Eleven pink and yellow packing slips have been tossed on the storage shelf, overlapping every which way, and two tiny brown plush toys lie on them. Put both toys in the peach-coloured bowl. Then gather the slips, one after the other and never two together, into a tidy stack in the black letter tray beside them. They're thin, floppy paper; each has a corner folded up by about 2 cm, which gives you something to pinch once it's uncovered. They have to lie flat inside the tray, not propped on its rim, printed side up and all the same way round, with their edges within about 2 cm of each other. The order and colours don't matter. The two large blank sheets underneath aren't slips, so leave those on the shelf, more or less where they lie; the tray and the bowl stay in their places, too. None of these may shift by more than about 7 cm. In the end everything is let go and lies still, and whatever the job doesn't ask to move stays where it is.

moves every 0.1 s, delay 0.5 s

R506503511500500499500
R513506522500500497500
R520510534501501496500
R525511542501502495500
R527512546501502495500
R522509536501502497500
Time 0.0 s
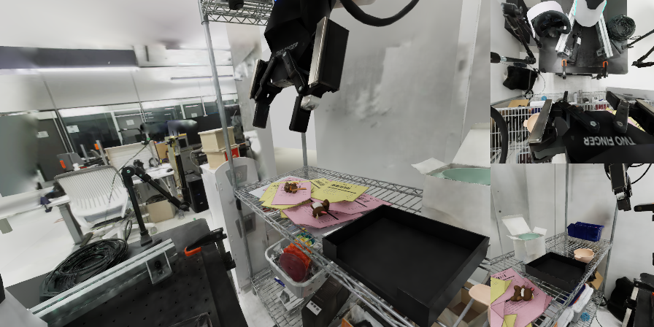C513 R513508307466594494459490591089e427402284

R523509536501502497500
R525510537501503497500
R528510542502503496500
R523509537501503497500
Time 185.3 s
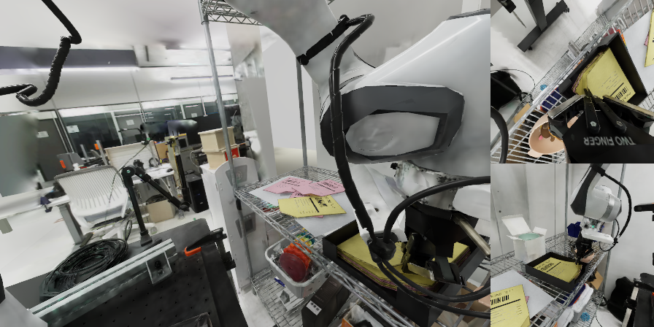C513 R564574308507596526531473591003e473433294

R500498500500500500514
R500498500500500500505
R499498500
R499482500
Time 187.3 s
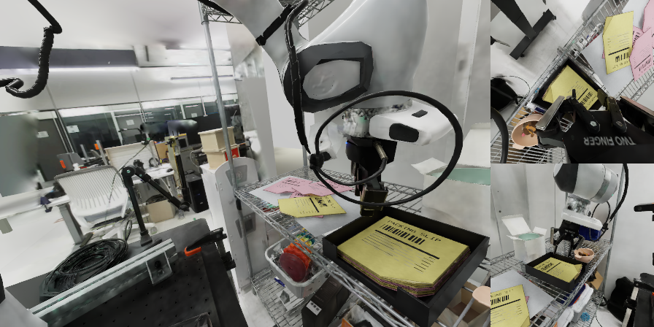C513 R560555336509596527536471589056e461423303

R508509537497504500500
R509509542497505500500
R510509535497504500500
R510510537497504500500
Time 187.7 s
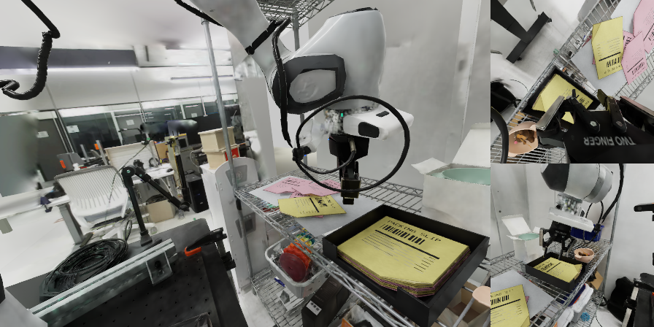C513 R557554349510596527539471588056e459424307

R510511538497505500500
R510511543497505500500
R510511535497504499500
R509511538497504499500
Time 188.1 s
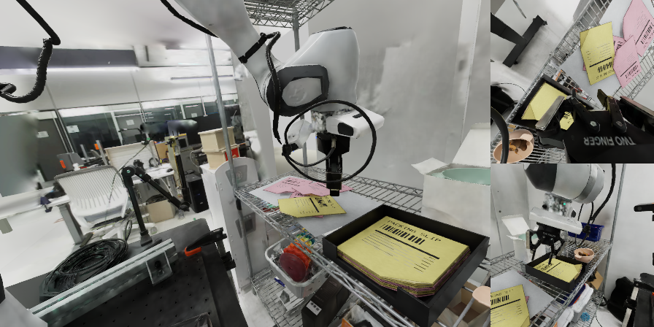C513 R556555359510596527541471587056e459425312

R509512539497504500500
R510512544497505500500
R510512537497504500500
R509515538497503500500
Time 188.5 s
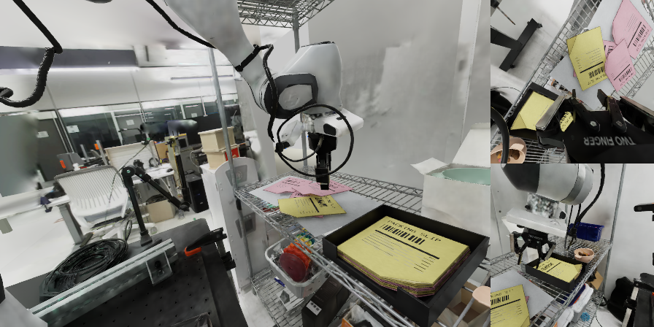C513 R555555371511596526544471585056e458428317

R508516540496502500500
R508517544496502501500
R507516537496502501500
R509525535497502501500
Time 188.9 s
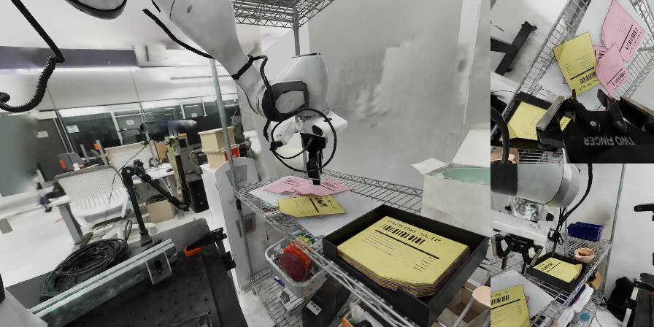C513 R555556383512596526546471584056e458432322

R511534531497502501500
R511537527496501501500
R512543522496501501500
R512543518497501500500
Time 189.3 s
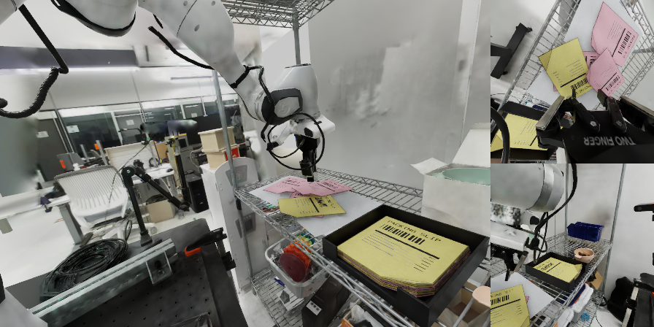C513 R554558394513596526547471583056e458437327

R512540514497501500500
R511531510
R510527510
R510523509
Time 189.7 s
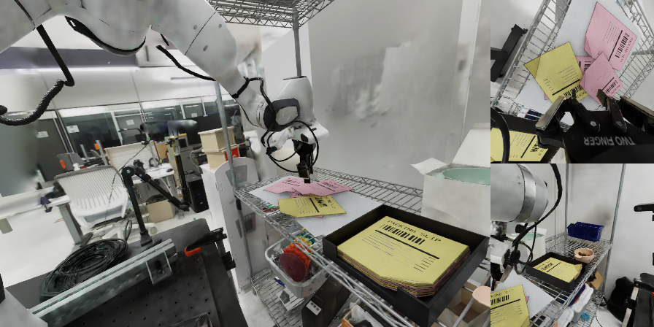C513 R555564402513596526548471583056e459445331

R509522508
R508521507
R508520506
R508518506
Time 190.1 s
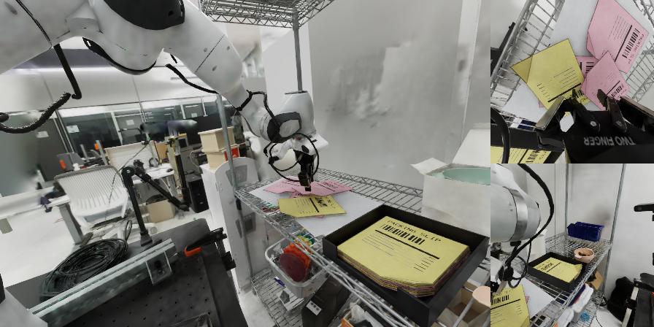C513 R556573404513596524548472583056e461452334

R508518506
R507518506
R507517505
R506515504
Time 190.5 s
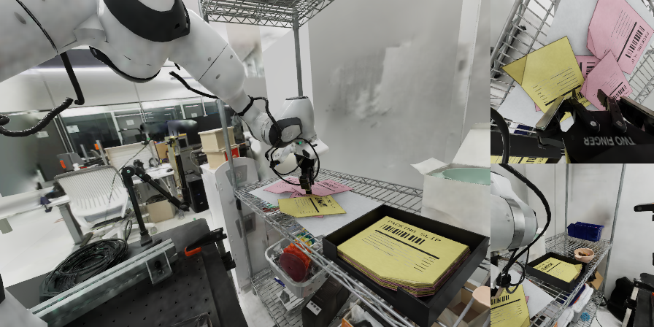C513 R556576405513596524548473583056e462456335

R506513504
R505511503
R505510503
R504510503
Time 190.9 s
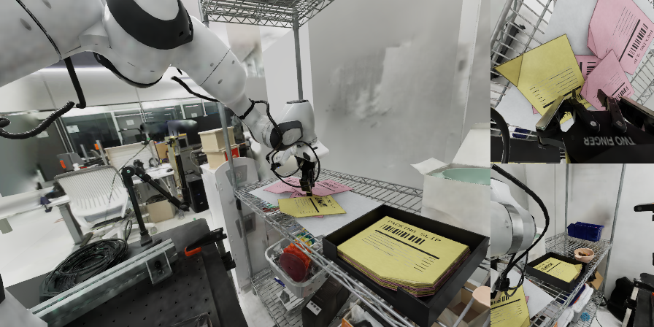C513 R557579406513596524548473583056e463458335

R504510503
R503509503
R502507502
R501503502
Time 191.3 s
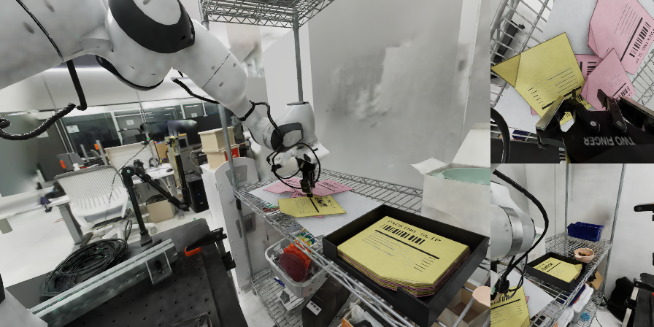C513 R557579406513596524548473583056e463459336

hold
R499498500
R498497500
R498498499
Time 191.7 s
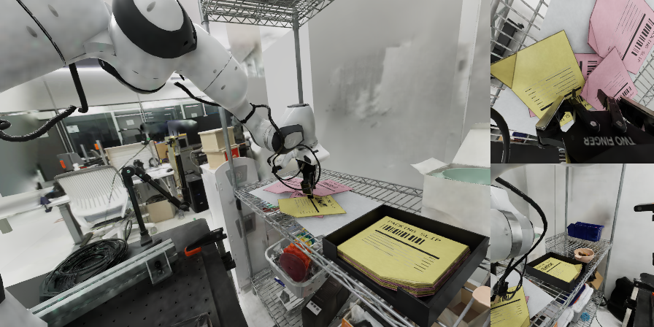C513 R558582406514596523549473583056e464461336

R498499499
R498499498
R498499499
R498499499
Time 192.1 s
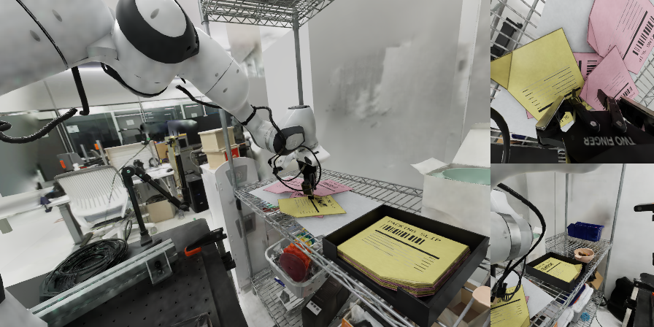C513 R559582407514596523549473583056e464463336

R498499499
R499499499
R498499499
R499499499
R499499499
R499499499
R499499499
R499499499
R499499499500500501460
R499499498500500501460
R499499498500500500460
R499499499500500500460
R499499499500500500465
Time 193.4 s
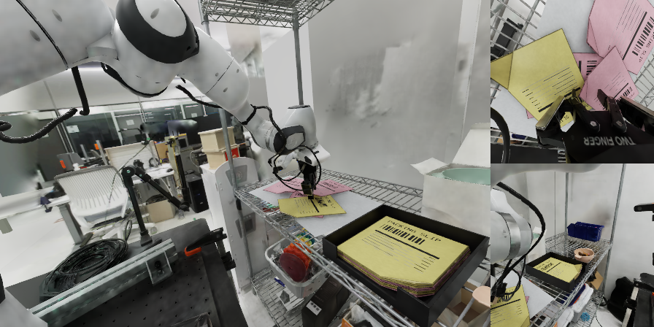C513 R559582407513596523549473583056e464463336

R499499500500499500474
R500500500500499500483
R500500500500499500493
hold
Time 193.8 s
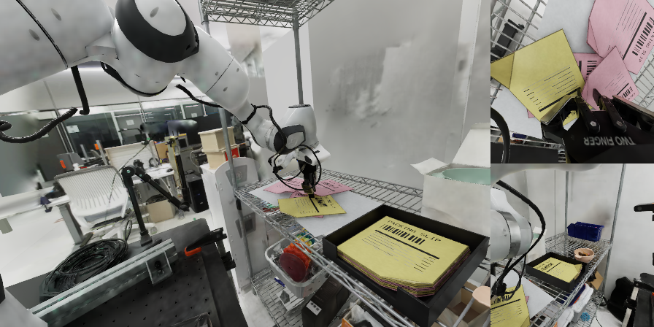C513 R559582407513597523549474583026e464462336

hold
R501489502
R502477503
R504456504500498500497
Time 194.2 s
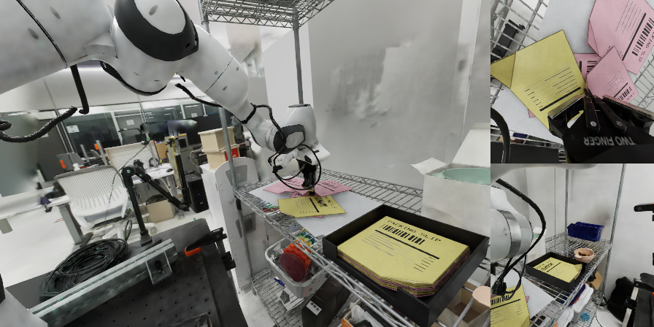C513 R558581407513597523549474583002e464462336

R504439504500497500497
R504426500500497500497
R503421496499497500497
R501421491499496500497
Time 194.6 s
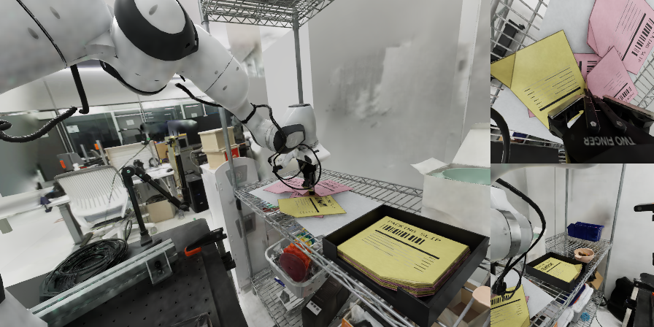C513 R559580407513596523549474583002e464460335

R499423488499494500497
R498426485499493500497
R498427482499492500497
R498432480499492500497
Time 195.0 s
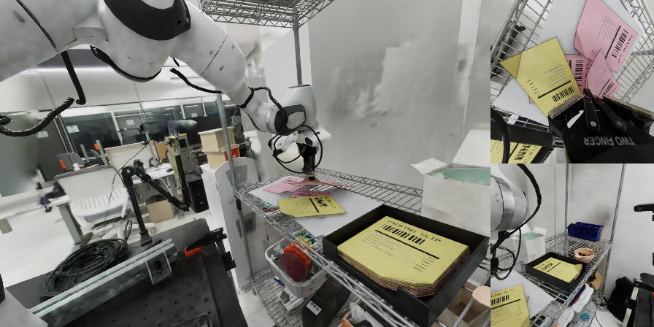C513 R561558409512596524545473585002e462450332

R498436480499492500497
R498447481499493500497
R498455483499493500497
R499473489499495500497
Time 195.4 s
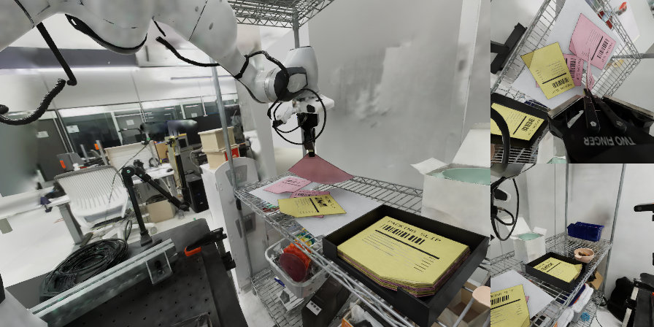C513 R561537407511596525540473587002e459439328

R500488495
R501498499
R501503501
R502503501
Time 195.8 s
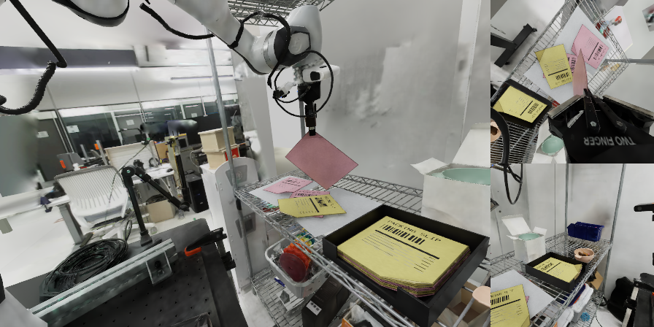C513 R561518401508596525534473590002e456431322

R502502502
R503501503
R503501503
R503501502
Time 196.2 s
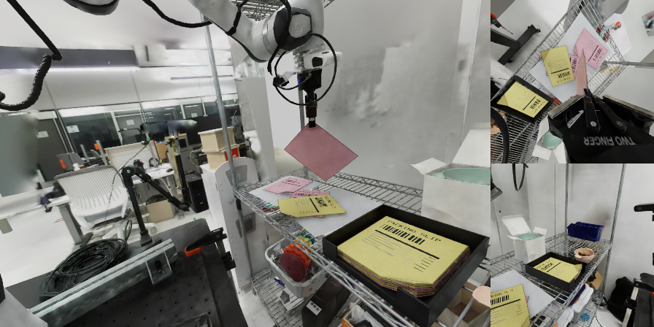C513 R560515399507597525531474591002e455428320

R504501502
R504501502
R504501502
R504501502
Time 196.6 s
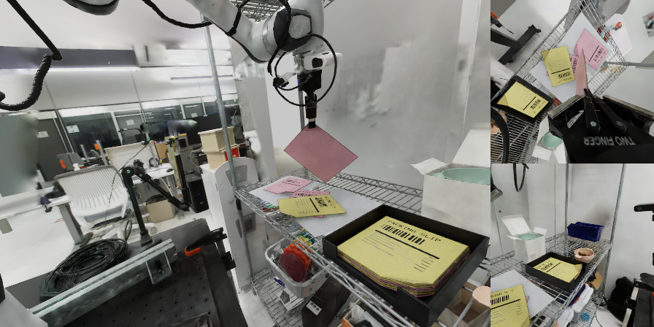C513 R560515399507597525531474591002e455428321

R503500502
R503500502
R502499502
R502499502
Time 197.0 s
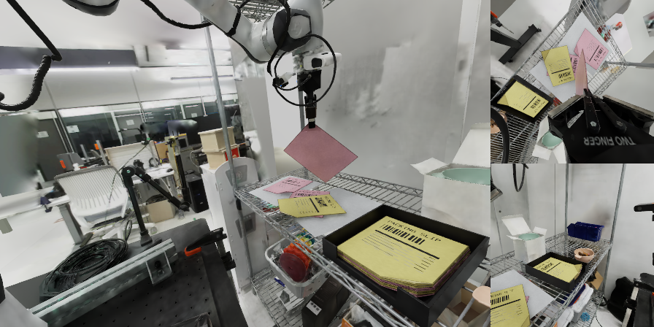C513 R560515399507597524531475592002e455429321

hold
hold
hold
hold
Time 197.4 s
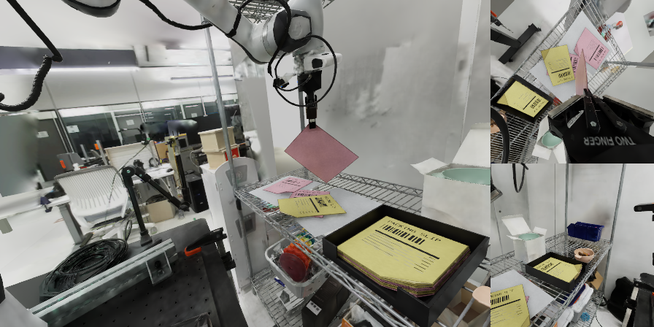C513 R561515399508597524531474592002e455429321

hold
R503500486
R507499471
R506499470
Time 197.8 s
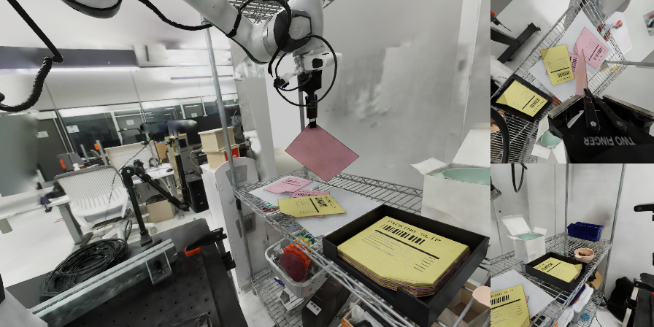C513 R561515399508597525531474592002e456429321

R505499462
R502498458
R500497453
R496496462
R495496460
R495497459
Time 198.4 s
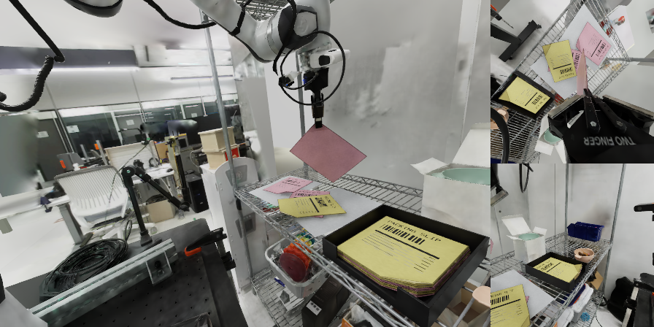C513 R566516393509597523532475591002e456429319

R496497454
R494497463
R494498461502499500497
R494499460
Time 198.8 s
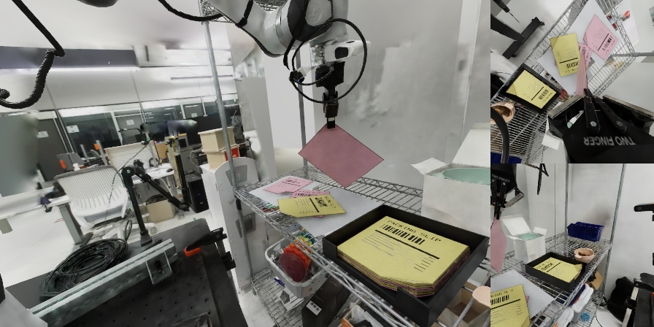C513 R569516381509597523532475591002e457427315

R495500455
R493500463
R493501462
R492503461
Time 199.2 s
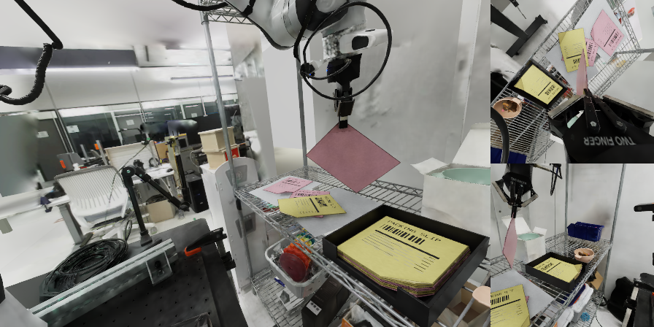C513 R572516369509597523532475592002e458424311

R493505457
R492504465
R489509466
R487514466
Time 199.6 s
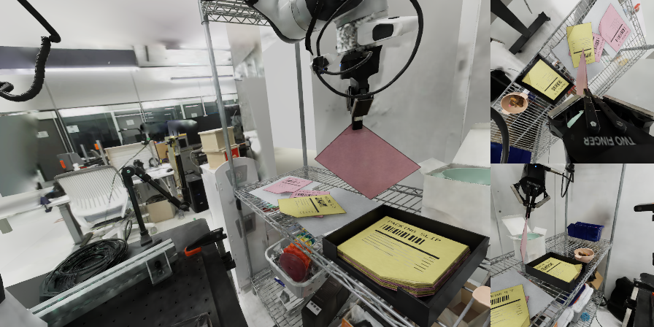C513 R575517357509597523532475592002e458422307

R485519463
R485515470
R483517471
R481520471
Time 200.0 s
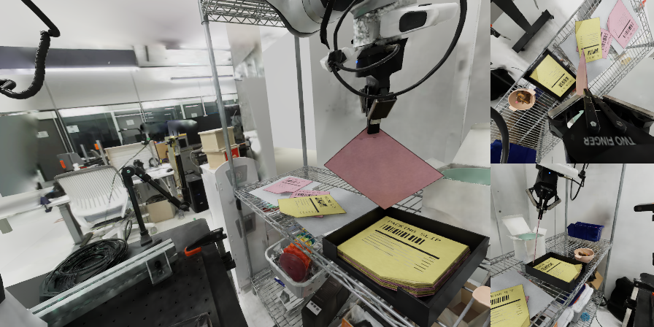C513 R576520345509597523532475592002e458422304

R480524469
R481520474
R480522475
R480524476
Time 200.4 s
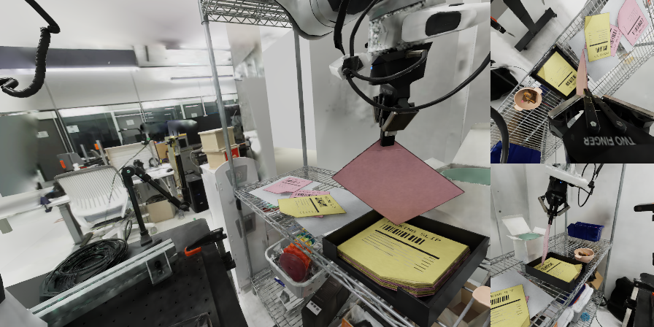C513 R576526335509597523532475592002e459421302

R478529475
R481523480
R482527482
R483531483
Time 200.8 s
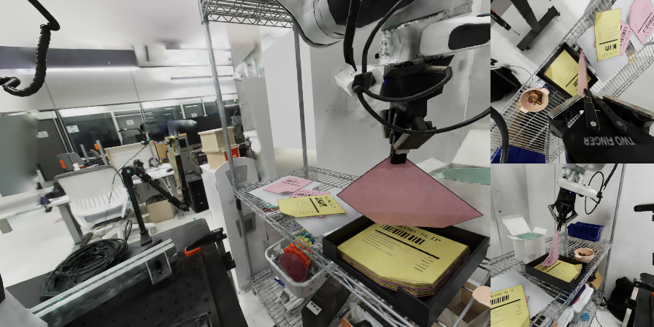C513 R574534326509597523532475592002e460421300

R483537482
R485531486
R487534487
R488535488
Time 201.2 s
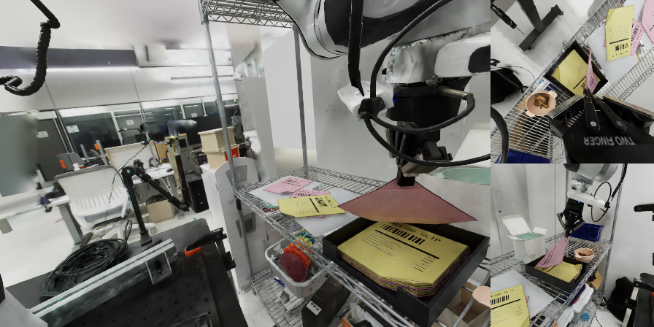C513 R571542319509597523532475591002e461421298

R489535490
R489536491
R490532493
R492527496
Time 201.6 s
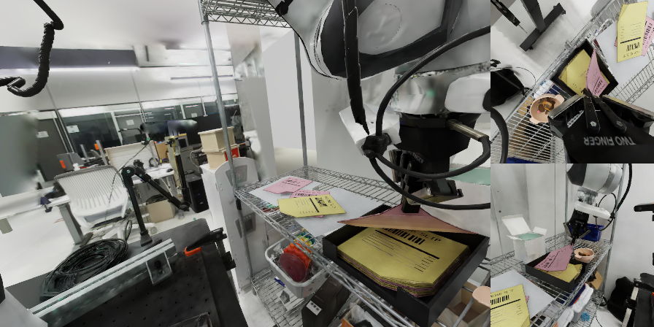C513 R568552313509597524532475591002e464424297

R493520498
R494515500
R495512501
R496510502
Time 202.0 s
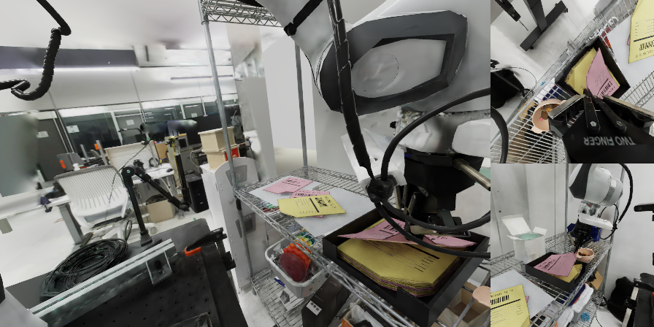C513 R566562309508597524532475591002e467427297

R496509502
R497509502
R497509502
R498509502
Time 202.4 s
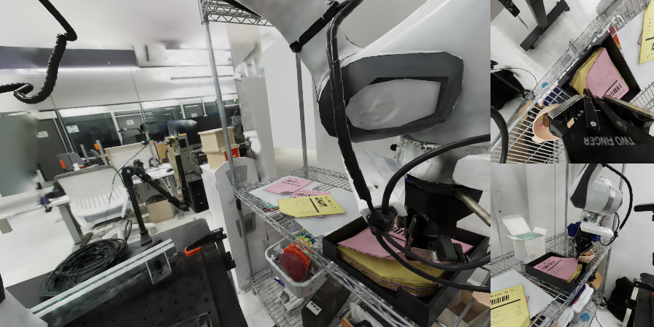C513 R565569308508597523532475592002e470430296

R498506503
R499504503
R499501503
R499500504
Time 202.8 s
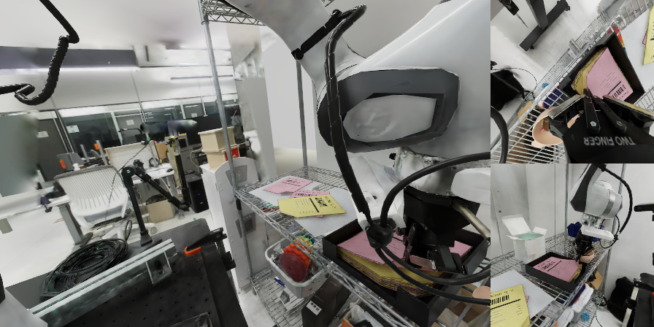C513 R565572307508597523532475592002e471432296

R499499504
R499499504
R499499503
R499499501
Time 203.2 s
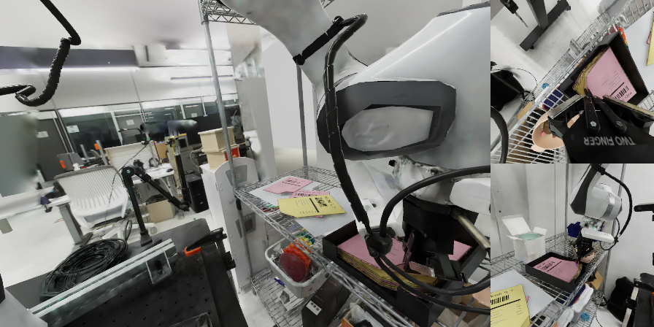C513 R564573307508597523532475592002e472433296

R499499500
R498499500
R498498500
R498498500
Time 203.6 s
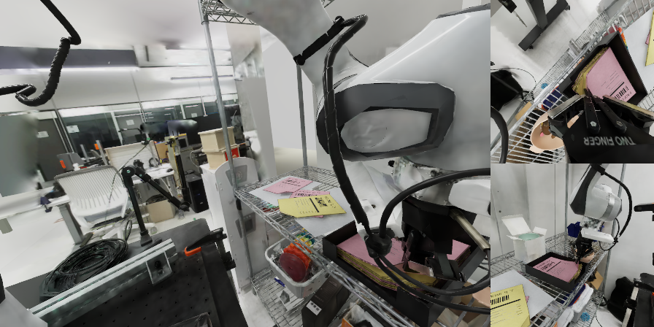C513 R565573308509597525531474591002e472433296

R498498500
R498499500
R498498500
R498498500
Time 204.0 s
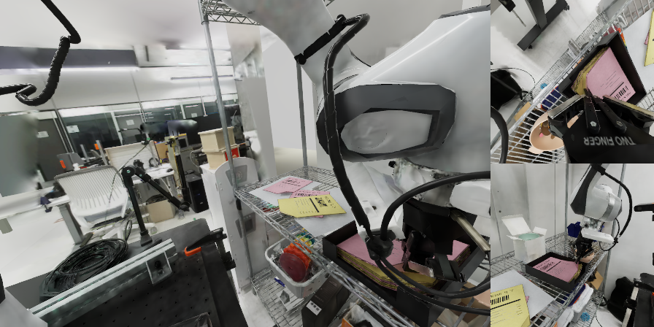C513 R565573308509596525531473591002e472433295

R498499500
R498499500
R498499500
R498499500
hold
R499499500500500500540
R499500500500500500540
R500500500500500500540
R500500500500500500532
R500500500500500500523
R500500500500500500514
R500499500500500500505
hold
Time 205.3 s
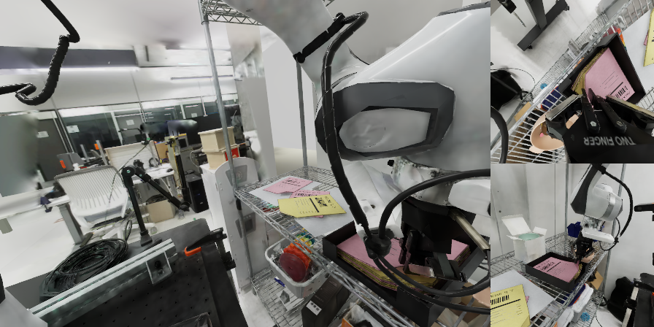C513 R564573308509596525531473591022e472432295

R500483500
R500466500
R494452509500504500500
R486443518499509501500
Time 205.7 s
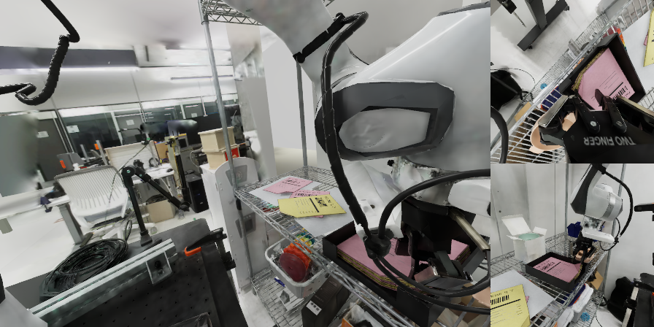C513 R564573308509596525531473591045e472432295

R475456529499511503511
R467473536499512504511
R464488538499511504510
R472498525498509503500
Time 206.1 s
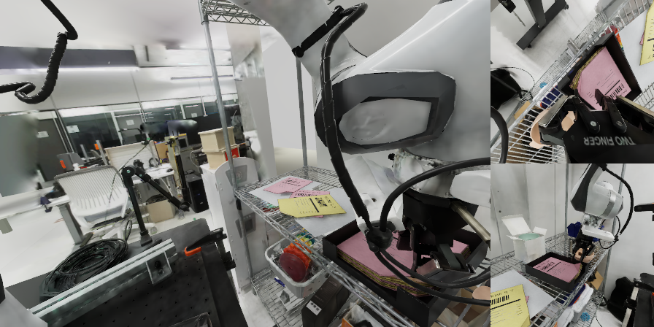C513 R566565309512596526532472590045e468428296

R476501523497509502500
R478501525497510501500
R477500530498511501500
R481499525498509501500
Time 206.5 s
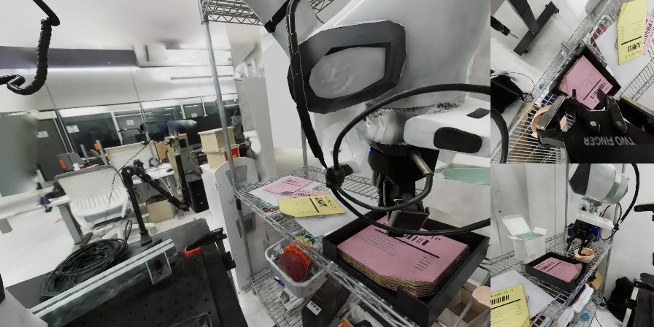C513 R559555320513596526540471587056e461421298

R480499527498510500500
R480499528499510500500
R478499532499511500500
R483499526499509501500
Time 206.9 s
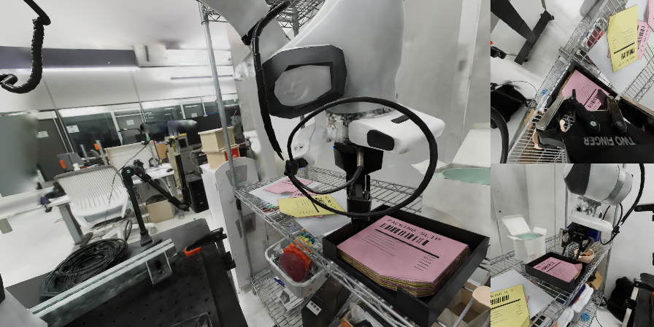C513 R552556329513596524548472583056e456419302

R482499528499510501500
R482499529499510501500
R480500533499511500500
R484500527498509500500
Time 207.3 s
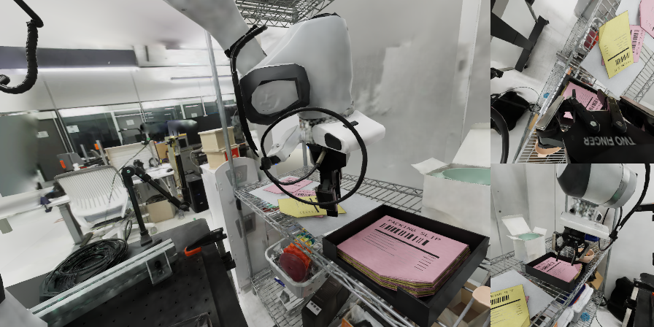C513 R545557339515596523555472579056e452417306

R484501529498509500500
R484502530498510500500
R483504534499511500500
R487504528498509500500
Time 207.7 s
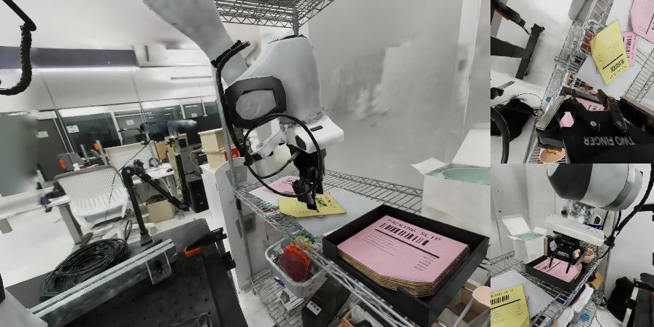C513 R537557351517596522563472573056e448417311

R487508529498507500500
R489512530498506499500
R488515534498506499500
R492514529498505499500
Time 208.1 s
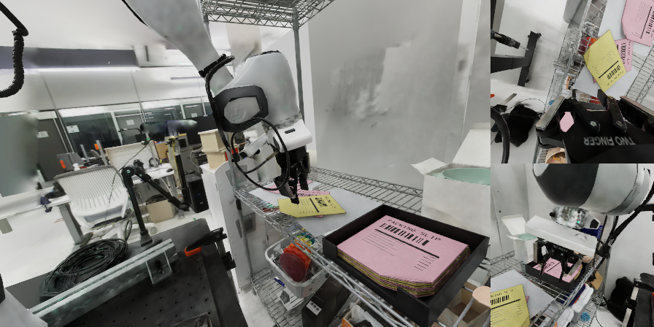C513 R532557360518596521568473568056e444417315

R499524526497503499500
R507534524498502499500
R512537521
R516541519
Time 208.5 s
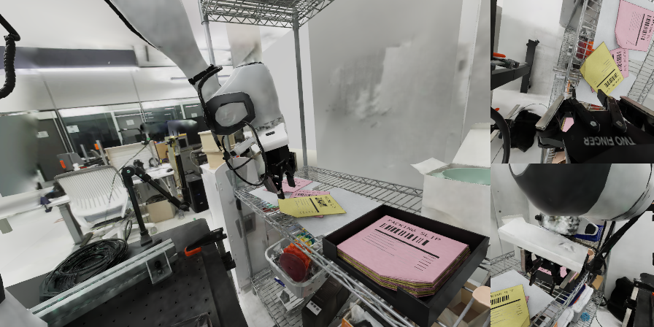C513 R524559370519596520573473563056e441418320

R517541517
R519538514
R518530512
R516525511
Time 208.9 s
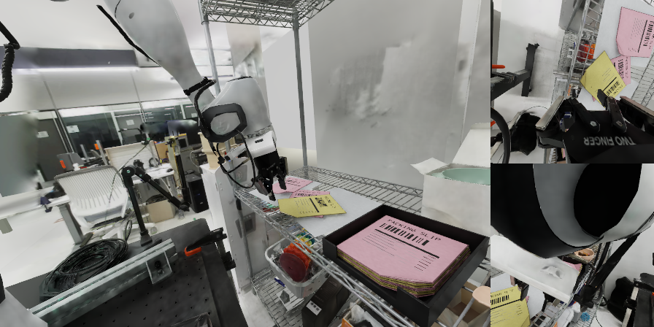C513 R521564375519596518573473563056e441421325

R515522511
R513520512
R512519511
R512518510
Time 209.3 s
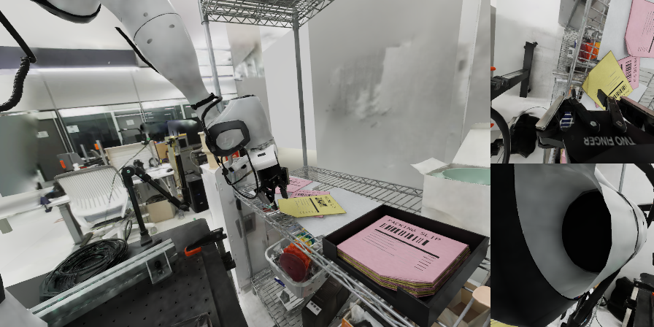C513 R523574377520597517573474563056e445428329

R511516509
R511516508
R511516508
R511515508
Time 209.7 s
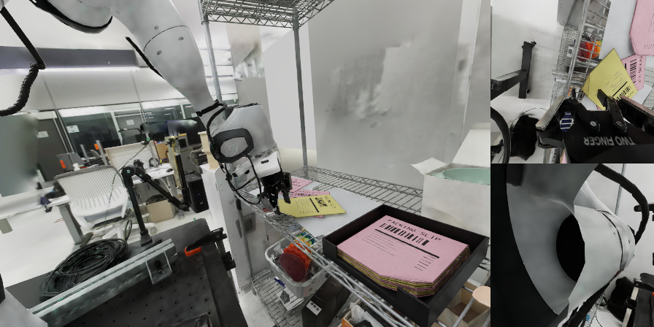C513 R524578378520597517574474562056e447431331

R510513508
R509511508
R509509507
R508508507
